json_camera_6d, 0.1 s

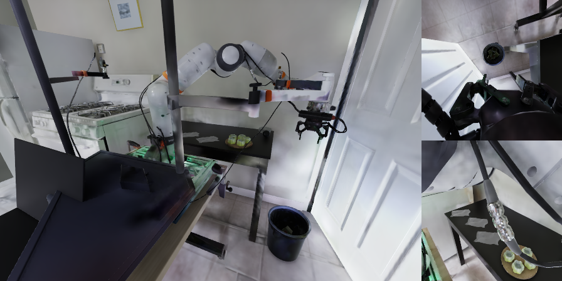R 533 5 892, 0 93 38, -77 -24 59, 79. Camera 446, 0 -93 -38
{"arm": {"position": [0.533, 0.005, 0.892], "rotation": [-0.635, 0.294, -0.714, -0.773, -0.239, 0.588], "gripper": 0.079}}

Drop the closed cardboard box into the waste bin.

{"arm": {"position": [0.533, 0.005, 0.894], "rotation": [-0.635, 0.294, -0.714, -0.772, -0.240, 0.588], "gripper": 0.079}}
